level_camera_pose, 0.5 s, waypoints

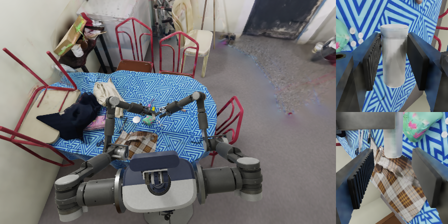R -93 1173 618, -76 64 -8, 64 77 6, 41. L -142 1201 652, 76 64 7, 64 -77 7, 26. Camera 1322, -2 88 48, 100 2 0
R477793404424564492564577506041 L465800413576564507564423507026

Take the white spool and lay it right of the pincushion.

R477793404424564492564577506042 L472795413576564507564423507023
